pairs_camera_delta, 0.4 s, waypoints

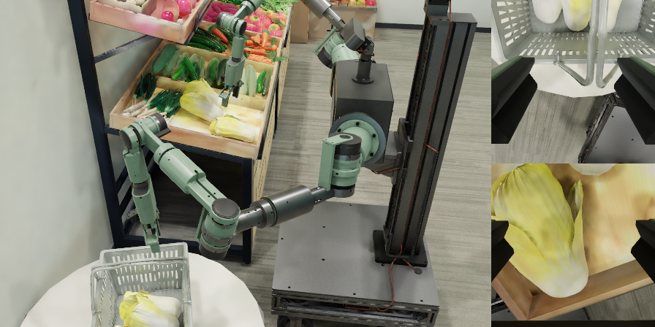R -65 -256 2163, -15 75 64, 48 -52 71, 74. L -244 211 1436, 10 82 57, -12 -56 82, 52. Camera 1407, 0 -83 -56

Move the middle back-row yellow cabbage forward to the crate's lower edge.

R: position x=-45 y=-8 z=+47 rotation rx=+1.1 ry=+3.1 rz=+2.5 grip=+1 | L: position x=+1 y=+1 z=-2 rotation rx=+0.1 ry=-0.4 rz=-0.2 grip=+1
